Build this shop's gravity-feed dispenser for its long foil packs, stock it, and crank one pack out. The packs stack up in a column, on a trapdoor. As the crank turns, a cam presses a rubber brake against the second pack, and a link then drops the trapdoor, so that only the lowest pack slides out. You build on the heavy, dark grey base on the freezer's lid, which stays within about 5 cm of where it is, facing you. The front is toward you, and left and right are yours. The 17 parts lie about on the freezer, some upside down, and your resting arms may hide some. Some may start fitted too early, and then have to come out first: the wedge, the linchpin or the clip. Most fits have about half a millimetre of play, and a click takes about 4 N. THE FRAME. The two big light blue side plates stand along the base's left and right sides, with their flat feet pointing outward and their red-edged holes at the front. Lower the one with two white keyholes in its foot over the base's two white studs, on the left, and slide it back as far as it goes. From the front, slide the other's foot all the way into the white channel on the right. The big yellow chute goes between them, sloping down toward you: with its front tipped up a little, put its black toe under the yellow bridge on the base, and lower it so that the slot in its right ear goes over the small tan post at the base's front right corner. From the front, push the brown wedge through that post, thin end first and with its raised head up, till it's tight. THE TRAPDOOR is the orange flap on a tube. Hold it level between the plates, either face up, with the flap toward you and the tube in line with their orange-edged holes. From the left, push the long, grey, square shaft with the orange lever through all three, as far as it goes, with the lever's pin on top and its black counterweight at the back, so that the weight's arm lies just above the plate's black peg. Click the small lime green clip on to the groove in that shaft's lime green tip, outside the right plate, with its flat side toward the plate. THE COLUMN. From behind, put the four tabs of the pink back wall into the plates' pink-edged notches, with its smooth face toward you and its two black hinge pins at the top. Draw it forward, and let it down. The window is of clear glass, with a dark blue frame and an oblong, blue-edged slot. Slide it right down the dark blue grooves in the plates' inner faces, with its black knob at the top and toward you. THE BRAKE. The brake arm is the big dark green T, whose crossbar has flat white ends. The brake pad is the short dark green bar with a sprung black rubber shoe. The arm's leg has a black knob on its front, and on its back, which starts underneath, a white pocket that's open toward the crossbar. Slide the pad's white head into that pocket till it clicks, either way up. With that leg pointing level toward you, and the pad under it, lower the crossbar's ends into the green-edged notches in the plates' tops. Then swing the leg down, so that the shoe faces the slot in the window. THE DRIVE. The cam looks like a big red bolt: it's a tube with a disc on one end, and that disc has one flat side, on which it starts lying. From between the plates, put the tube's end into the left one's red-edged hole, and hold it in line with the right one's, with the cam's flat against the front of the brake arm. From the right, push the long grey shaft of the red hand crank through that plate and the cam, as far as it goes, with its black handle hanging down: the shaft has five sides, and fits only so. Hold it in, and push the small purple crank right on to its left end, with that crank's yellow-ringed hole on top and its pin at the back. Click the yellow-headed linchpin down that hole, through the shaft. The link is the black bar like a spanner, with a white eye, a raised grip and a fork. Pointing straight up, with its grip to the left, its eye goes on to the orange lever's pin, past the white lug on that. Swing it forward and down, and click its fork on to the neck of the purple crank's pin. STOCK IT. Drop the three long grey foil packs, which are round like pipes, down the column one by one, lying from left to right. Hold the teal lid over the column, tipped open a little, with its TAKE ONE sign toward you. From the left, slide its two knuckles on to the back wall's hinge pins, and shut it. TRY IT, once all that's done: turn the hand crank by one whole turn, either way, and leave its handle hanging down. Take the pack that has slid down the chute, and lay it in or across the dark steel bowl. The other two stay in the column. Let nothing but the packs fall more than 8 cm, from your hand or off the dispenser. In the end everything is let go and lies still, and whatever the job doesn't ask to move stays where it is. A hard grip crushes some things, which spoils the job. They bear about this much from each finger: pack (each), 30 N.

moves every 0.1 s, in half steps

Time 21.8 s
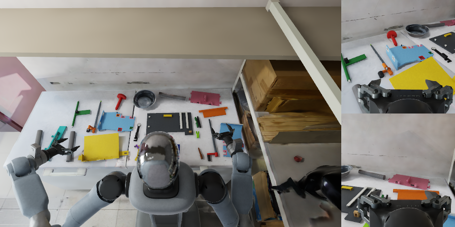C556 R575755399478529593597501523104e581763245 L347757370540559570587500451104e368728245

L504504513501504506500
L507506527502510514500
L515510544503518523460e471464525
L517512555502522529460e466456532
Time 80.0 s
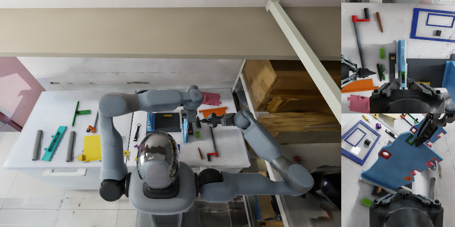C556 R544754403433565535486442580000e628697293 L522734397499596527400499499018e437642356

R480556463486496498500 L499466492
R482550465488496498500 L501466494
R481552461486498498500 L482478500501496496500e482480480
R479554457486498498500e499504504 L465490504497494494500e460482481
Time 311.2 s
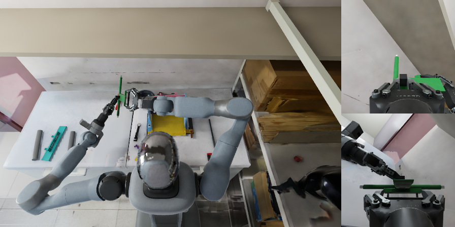C556 R428706416421539548512434574088e574659361 L419707421554466577554443437018e350713279

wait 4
R498502504
R495504505
R495506507
R495506507
R495506509 L504496499
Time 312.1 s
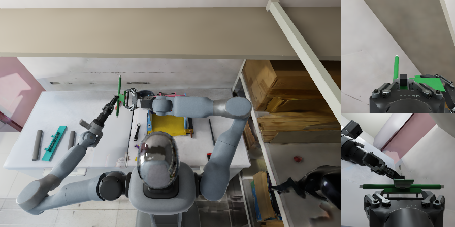C556 R427706416421539548512434574088e573659361 L418707422553466578554443438018e350713279

R495506509 L506496497
R495506509 L507496495
R495508511502500498490 L509496495
R500500500500500500490 L511496495
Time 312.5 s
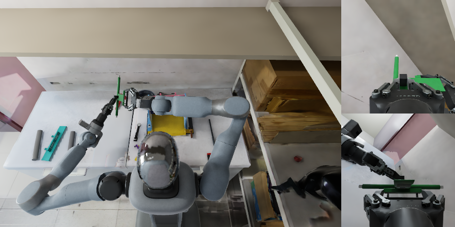C556 R426707417421538548512433573088e572659362 L416708422552466579555442439018e350713278

R500500500 L515494494
L515494494
L513496496
L513496496
L513496496
R500500500502500500490 L513496496
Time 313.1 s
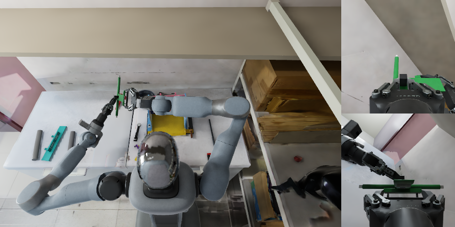C556 R426706417421538548512433573088e572659362 L417708422552466579555443439018e350713278

L513496496
L513496496
L513496496
L513496496
L513496496
L513496496
L513496496
L513496496
R498504504 L513496496
R495506505 L513496496
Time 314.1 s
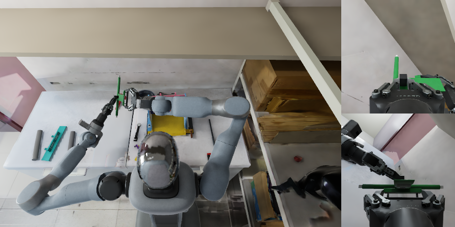C556 R426707417421538548512433573088e572659362 L417708422552466578554443439018e350713278

R493508507498498500490 L513496496
R493506507 L508498499
R493506505
R492506503
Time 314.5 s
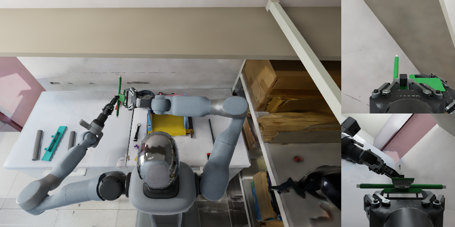C556 R425708419421539548512433574088e571660363 L418707421553466578554443438018e350713279

R495502495
R501494490
R504490486
R506488487
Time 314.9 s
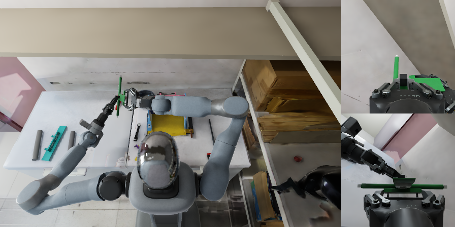C556 R426708418421539548512433574088e571659362 L419707421554466577554443438018e350713279

R506488487
R506488487
R504488486
R506488487
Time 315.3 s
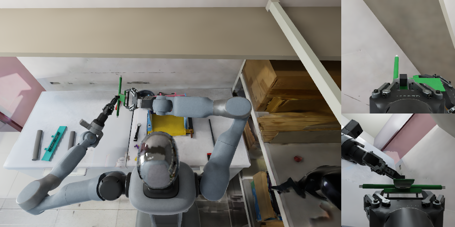C556 R428706417421539548512433574088e573659361 L419707421554466577554443438018e350713279

R503488488
R503490488
R503490488
R503488488 L496502501
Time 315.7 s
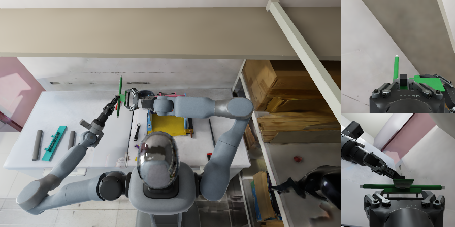C556 R429705415421539548512434574088e575658360 L420706421554465576553444437018e350713279

R500500500 L494502503
R500500500500500500490 L491504505
L491504505
L492504503
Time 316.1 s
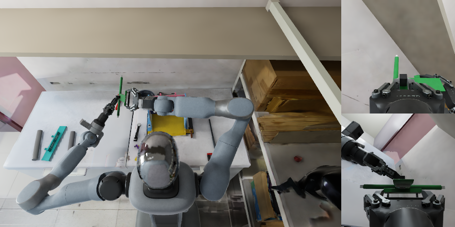C556 R429705416421539548512434574088e575659360 L420706421554466576553444437018e350713279

L492504503
L492504503
R498498498502496502490 L492502503
R496498499501494506490 L492502503
R496500499501492508490 L492504503
R496500499501492508490 L494504501
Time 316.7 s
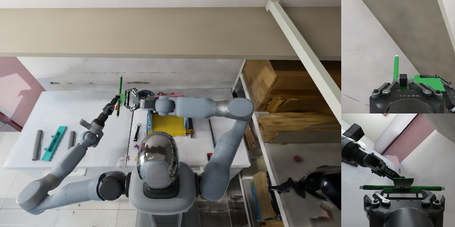C556 R428705416418535545512433573088e576661361 L419706421554466577553444437018e350713279

R498500500501492508490 L496502501
R498500500501492508490 L496502501
R498502500501492508490
R498502500501492508490
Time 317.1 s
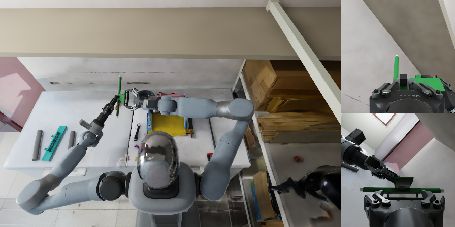C556 R428705416413529541512433573088e578664362 L418707421553466577554443438018e350713279

R500500498
R504500497 L506498497
R507496495 L506496497
R507494493 L504496497
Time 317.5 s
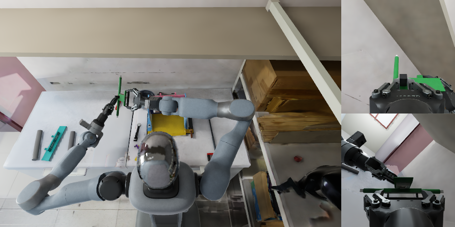C556 R428705415412528539512433573088e579665362 L418707421553466577554443438018e350713279

R507494493 L502498498
R505492493
R505492495
R505492493
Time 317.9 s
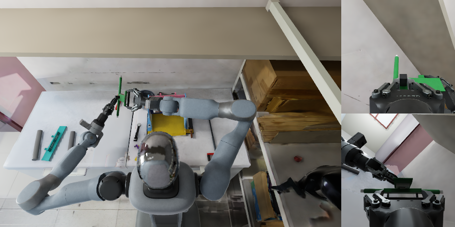C556 R429704414412528539512433573088e580664361 L419707421554466577554443438018e350713279

R507492493
R507492493
R507494493
R505494495
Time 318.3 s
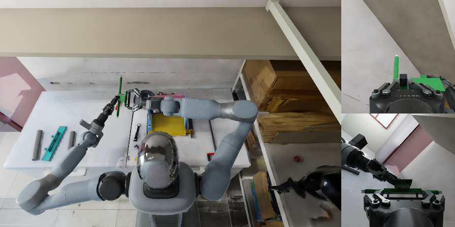C556 R430703413412528539512433573088e582664360 L419707421554466577553443437018e350713279

R505492493
R507492493
R505492495 L496502503
R502494496 L493502505
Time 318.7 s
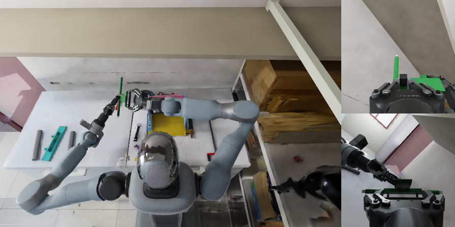C556 R431702412413528540512433574088e583664359 L420706420555466576553444437018e350713279

R501494496 L491502505
R501494496 L491502505
R500494498 L491502505
R500494498 L491504505
R501494496 L491504505
R501494496 L491502505
R503494494 L491502505
R503494492 L491504505
R503494494 L489504505
R501496496 L487504506
R501496496 L487504506
R501496496 L487504506
R501496496 L487504506
R501496496 L487504506
R501496496 L487504506
R501496496 L487504506
R496498499 L487504506
R491502505 L487504506
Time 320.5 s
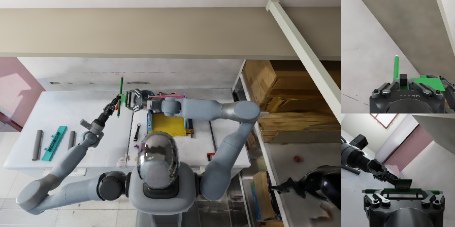C556 R431702412413528540512433573088e583664359 L420706420555466576553444437018e350713279

R492502503500500500514 L487504506
R496502499500500500514 L491502505
R498500498500500500512 L496502501
L507496495
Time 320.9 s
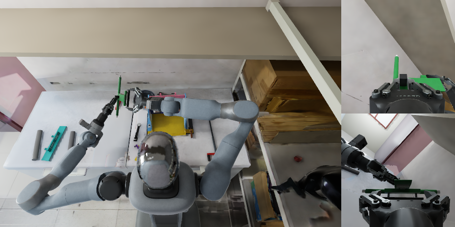C556 R431702413413528540512433573101e582664359 L418707422553466578554443439018e350713279

L507496495
L506498497
L504498499
R509498495
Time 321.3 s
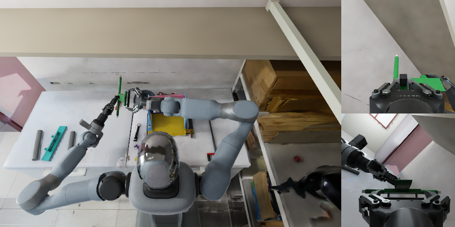C556 R431702412413528540512433573101e583664359 L418707421553466578554443438018e350713279

R517496492
R532490488
R540488483
R545486481
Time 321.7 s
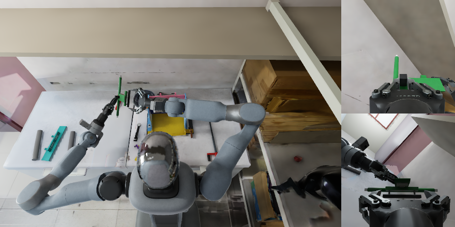C556 R437700409413528540512433573101e588664355 L418707421553466577554443438018e350713279

R543488481e546516474
R547500494496500499500e545524476
R552512505490500499500
R561518514488504498500 L518498500501506504490
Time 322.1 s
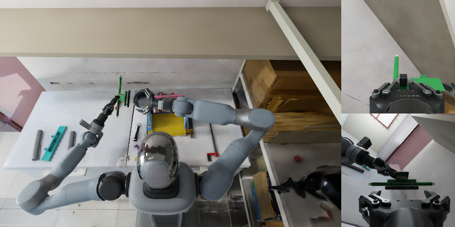C556 R447700408413530539512436576101e597668349 L419707421554466577554443437018e350712279

R568520517488504498500 L534498498503510510490
R565518514488504498500e544534471 L534500498503510510490
R566518516488504500500e542538471 L536496503504512513490
R567520514486504500500 L546498506504516519490
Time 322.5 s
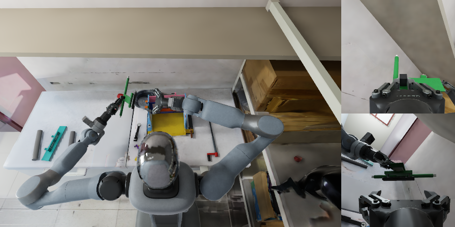C556 R460704410414535538513443581101e606673343 L428708421564470570552450431018e349709284

R566518516488506500500 L543498508504514519490
R566518516488506500500 L541496507506514517490
R569520515488504500500 L546498506504516519490
R567518514488504500500e530536468 L541498507504514519490
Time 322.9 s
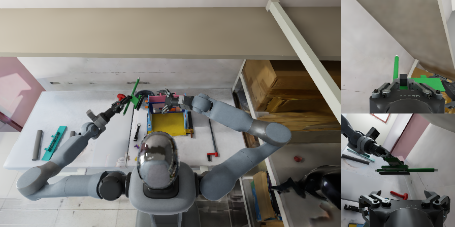C556 R474708413415538537515451586101e613677335 L439708421576478561550459424018e349704293

R567518514488506498500e530538468 L540496505506514517490
R569520513488506500500 L544498506504514519490
R567516512490506501500 L540498505504514519490
R569520513488506500500 L540496505506514517490
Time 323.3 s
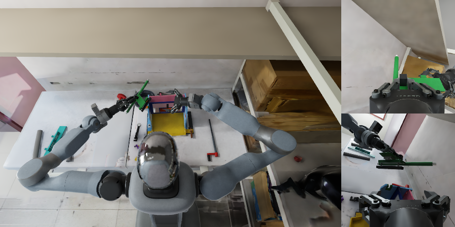C556 R485711414416541536517457589101e618683329 L447708421584486553546466418018e349699300

R571522511488506500500 L542498505506514519490
R569520513488506500500 L540498503504512519490
R567520509488506500500 L538494503504512517490
R571522509488506500500e518532468 L542496501506514519490
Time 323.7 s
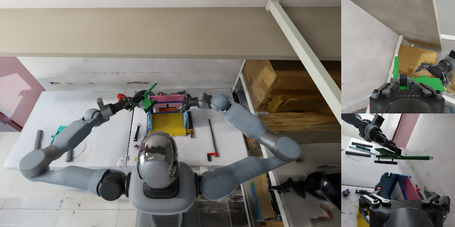C556 R500715415417544535520466592101e622687321 L458709421591498542540476412018e351692309

R569522509490506499500e516532470 L540496501506514519490
R567522509490506501500 L538496501504514519490
R570520505488506500500 L538498501504514519490
R570522507488508500500 L538496503506512519490
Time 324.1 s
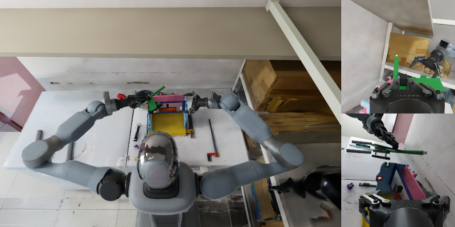C556 R514719416418547534523473593101e624691315 L467710419594510531532483407018e354685317

R568526505488508500500 L538498501506512519490
R570530501488506500500 L540498499506514519490
R568530503490506501500 L538498499504512519490
R566532500488508500500 L536500499504512519490
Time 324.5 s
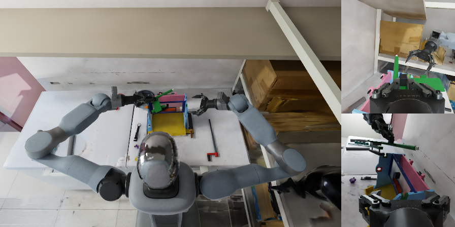C556 R527724416420549533527481594101e626694310 L476711418595523522524490404018e358678325

R567536496486506500500 L539502497506512519490
R565536498488506500500 L538502499506512519490e524476533
R565536498488508500500e505520478 L539508497504512519490
R566538492488506500500 L541516497504512519490
